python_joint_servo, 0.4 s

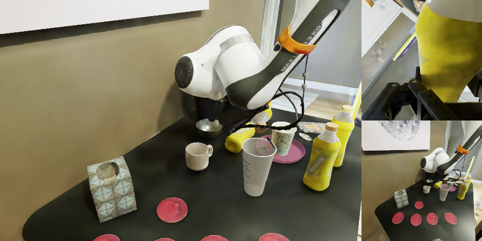R joints 40 23 -27 -121 -52 103 99, 506 -98 286, -11 -91 -41, 79 18 -59, 61. Camera 219 573 564, 61 -65 -46, -75 -66 -5
arm.servo_j([0.691, 0.396, -0.473, -2.115, -0.907, 1.803, 1.722])
arm.gripper.move(0.061)

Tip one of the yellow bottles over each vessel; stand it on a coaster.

arm.servo_j([0.732, 0.428, -0.473, -2.116, -0.936, 1.743, 1.798])
arm.gripper.move(0.021)
